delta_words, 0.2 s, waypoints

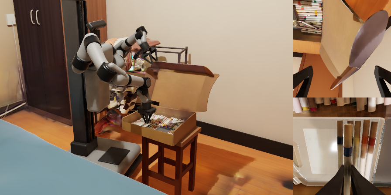R 2 772 1694, 2 100 3, 81 0 -58, 9. L 47 471 1998, 53 82 -21, 37 1 93, 89. Camera 829, 0 34 94, 100 0 0

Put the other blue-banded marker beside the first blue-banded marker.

R left 14 down 1 away 10 tipleft 1 close 7
